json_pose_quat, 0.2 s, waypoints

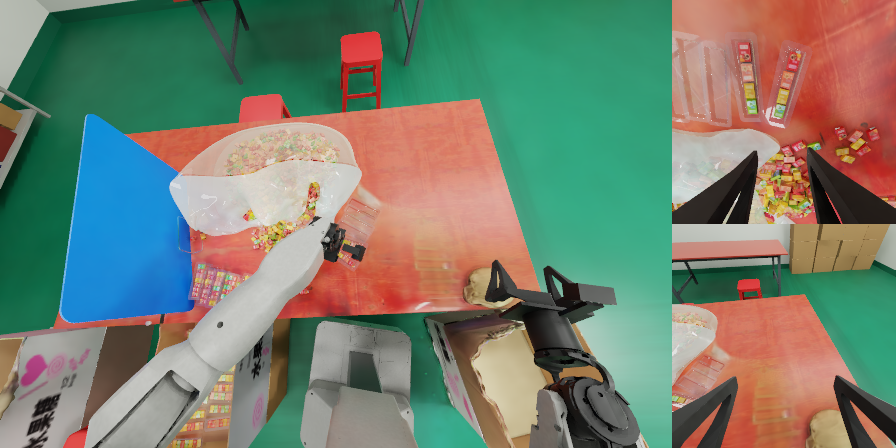R 436 -251 386, 92 -2 -40, -2 -100 0, 89. L 484 152 134, 2 0 -100, -97 23 -2, 44. Base. Head 15 60. Camera 353 67 840, 29 11 -95, 13 -99 -8
{"right": {"position": [0.436, -0.251, 0.386], "rotation": [0.005, 0.835, -0.006, 0.550], "gripper": 0.089}, "left": {"position": [0.484, 0.152, 0.134], "rotation": [0.007, -0.619, 0.785, -0.008], "gripper": 0.044}, "base": [0.000, 0.000, 0.000], "head": [0.261, 1.049]}

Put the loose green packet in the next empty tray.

{"left": {"position": [0.474, 0.158, 0.132], "rotation": [0.006, -0.622, 0.783, -0.002], "gripper": 0.045}}
